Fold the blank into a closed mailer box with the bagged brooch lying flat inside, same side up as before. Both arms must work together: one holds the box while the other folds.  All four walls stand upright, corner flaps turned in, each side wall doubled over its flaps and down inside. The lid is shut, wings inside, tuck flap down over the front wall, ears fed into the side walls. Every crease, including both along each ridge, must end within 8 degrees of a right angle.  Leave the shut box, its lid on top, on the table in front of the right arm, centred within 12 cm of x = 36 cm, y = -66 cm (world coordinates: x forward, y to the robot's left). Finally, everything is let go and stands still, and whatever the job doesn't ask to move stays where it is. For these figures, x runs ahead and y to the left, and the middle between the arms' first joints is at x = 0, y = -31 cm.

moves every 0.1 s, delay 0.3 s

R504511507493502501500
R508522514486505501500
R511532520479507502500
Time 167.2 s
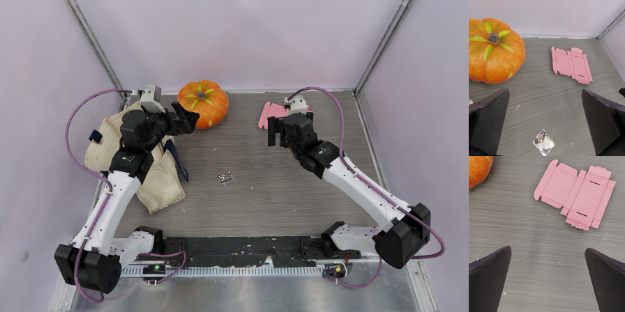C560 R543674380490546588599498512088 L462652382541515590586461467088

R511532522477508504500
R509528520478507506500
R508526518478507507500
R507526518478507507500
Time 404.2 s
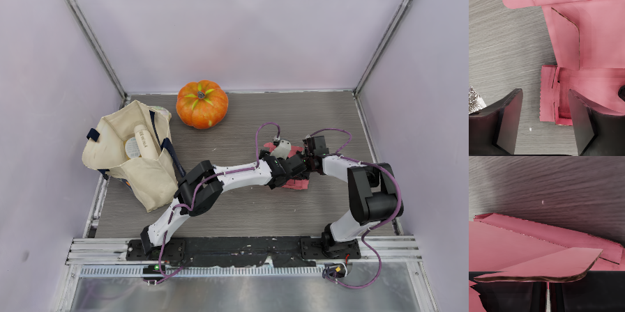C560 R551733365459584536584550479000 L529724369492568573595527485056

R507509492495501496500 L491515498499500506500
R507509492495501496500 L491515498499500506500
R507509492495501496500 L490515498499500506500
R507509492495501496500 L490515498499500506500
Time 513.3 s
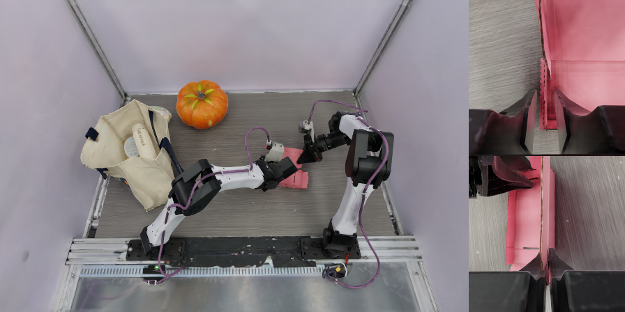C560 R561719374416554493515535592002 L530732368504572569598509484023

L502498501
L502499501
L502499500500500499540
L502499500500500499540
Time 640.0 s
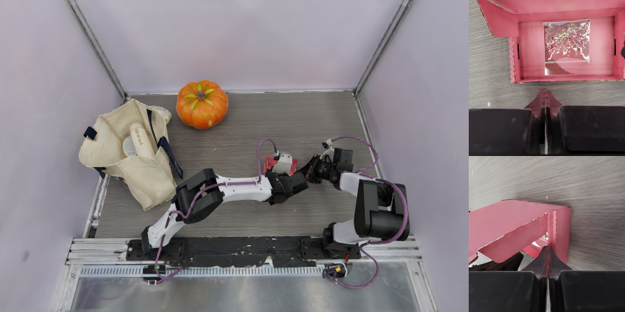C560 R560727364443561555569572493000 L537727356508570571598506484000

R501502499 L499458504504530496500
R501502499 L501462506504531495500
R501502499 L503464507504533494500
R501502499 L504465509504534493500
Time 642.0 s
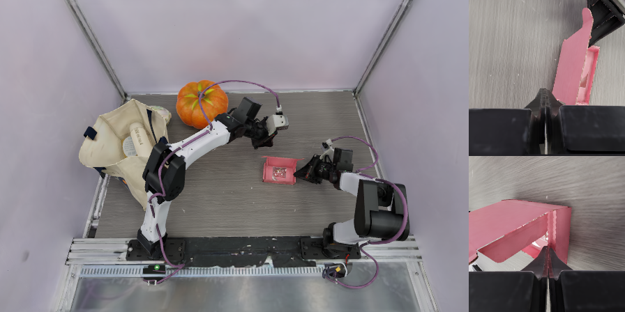C560 R560727364443561555569572493000 L536699381580560507507501400000

R500502499 L501519480494526497500
R501502499 L499520474493522498500
R501502499 L501515475494518497500
R501502499 L503508479495514496500
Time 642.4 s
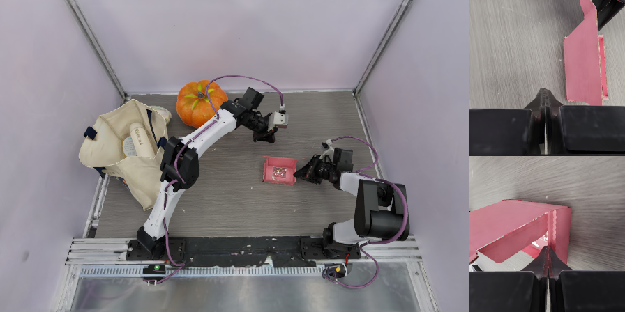C560 R560727364443561555569572493000 L538704386579560485479503402000

R501502499 L503503481495511496500
R501502499 L504501482496509495500
R501502499 L504499483495507495500
R501502499 L504501482495507496500
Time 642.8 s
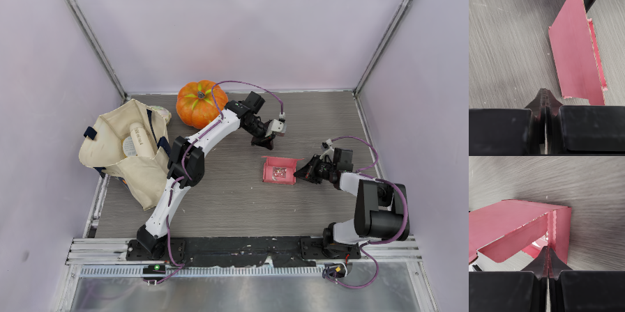C560 R560727364442561555569572493000 L537710383575561475469500405000

R501502499 L504504480494507496500
R501502499 L504505479494506497500
R501502499 L504505480493506497500
R500502499 L504504481493505497500
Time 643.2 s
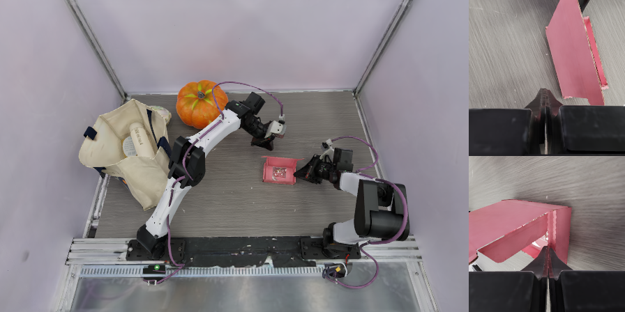C560 R560727364442561555569572493000 L537711383575561474465502406000

R500502499 L505500482494505496500
R501502499 L505500482493504497500
R501502499 L505500482493504497500
R501502499 L504499484494503497500
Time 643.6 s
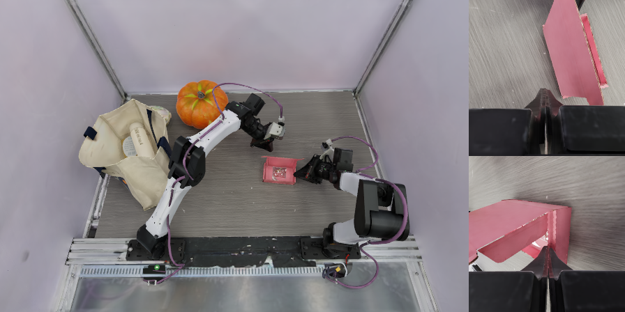C560 R560727364442561555569572493000 L537712382574561472463503407000

R501501499 L503499488495503498500
R501502499 L502498492497502498500
R501502499 L503493497
R501502499 L503494499
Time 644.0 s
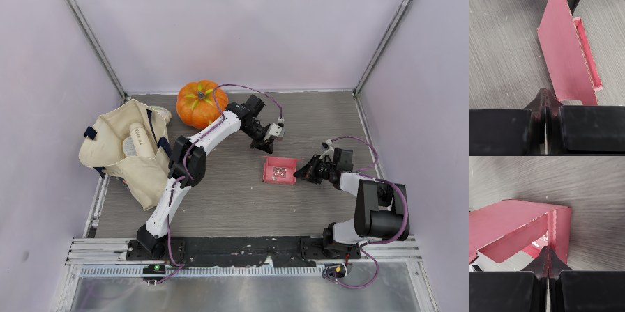C560 R560727364442561555569572493000 L537713380575559468462499408000

R501502499 L502496500
R501502499 L501496501
R501502499 L501496502
R501502499 L500496502
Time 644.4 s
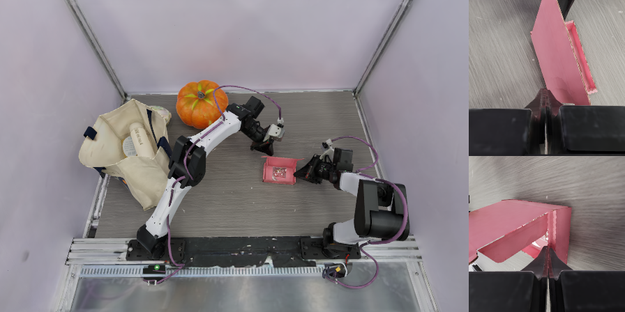C560 R560727364442561555569572493000 L537713378575557466461497408000

R501502499 L500497502
R501502499 L500497503
R501502499 L500497502
R500502499 L500497502
R500502499 L500498502
R501502499 L500498502
R501502499 L499498502
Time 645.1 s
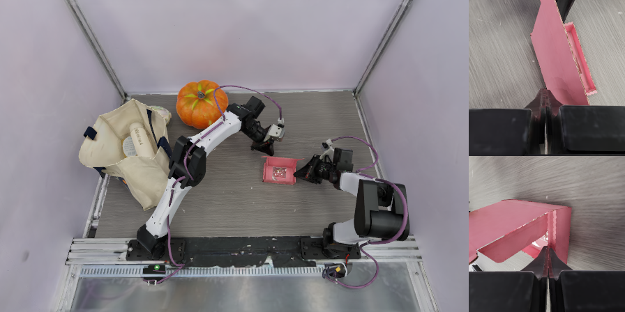C560 R560727364442561555569572493000 L538713378575556466460497408000

R501502499 L499500501
R501502499 L499501500
R501502499
R501502499 L499502500
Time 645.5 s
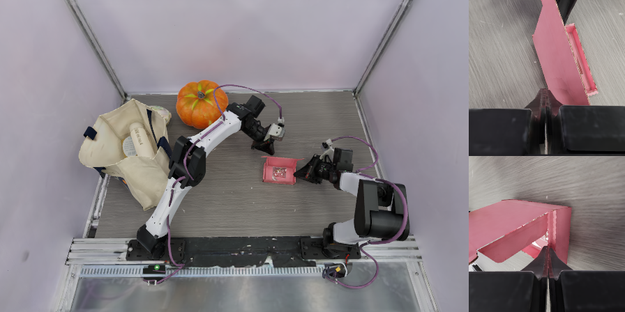C560 R560727364442561555569572493000 L538712378575556466460498408000

R501502499 L500502494
R501501499 L500504488
R501502499 L500505485
R501502499 L501500486
R501502499 L504493490503499498500
R501502499 L503492493504497498500
R501502499 L502493496503497499500
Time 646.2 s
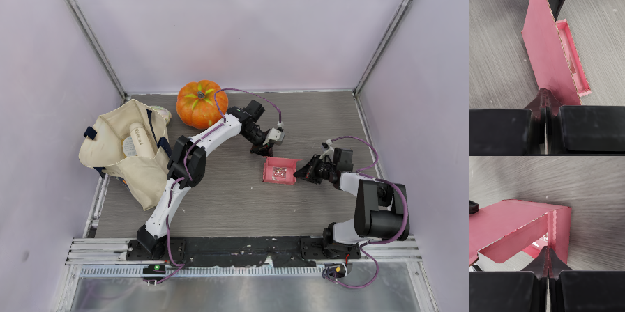C560 R560727364442561555569572493000 L537715374574557464460494409000

R501502499 L501496495503496499500
R501502499 L502498494502496500500
R501502499 L501501494502496500500
R501502499 L501501493501496500500
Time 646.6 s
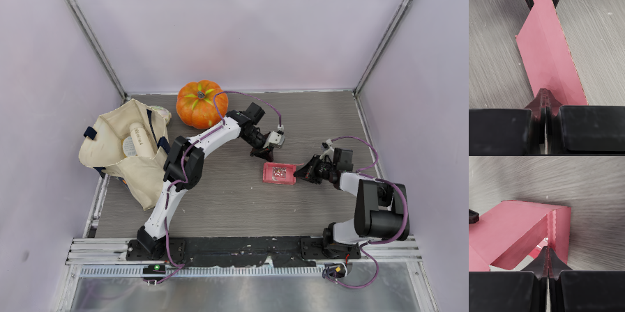C560 R560727364442561555569572493000 L537714372575556465460497408000

R501502499 L501502491500496500500
R501502499 L501502491500496501500
R501501499 L501502492499497501500
R502501499 L502502494
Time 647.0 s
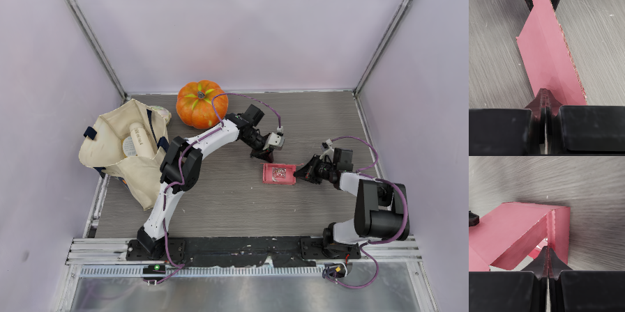C560 R560727364442561554569572493000 L537714371576556468462499407000

R502502499 L501502495
R502502499 L501502495
R501502499 L500501495
L500501495
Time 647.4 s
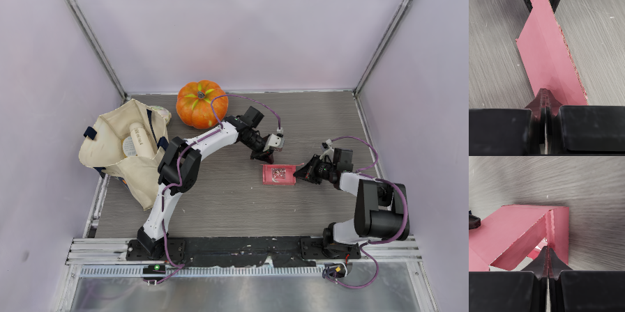C560 R560727364442561554569572493000 L537715370577556470464499407000

R501502499 L500501497
R501501499 L500497502
R501501499 L499495506
R501501499 L500495506
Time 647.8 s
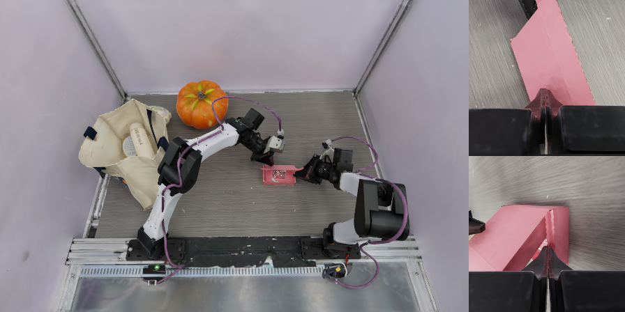C560 R560727364442561554569572493000 L538716368576557469464496407000

R501501499 L500497504
R501501499 L501499503
R502501499 L500500502
R502501499
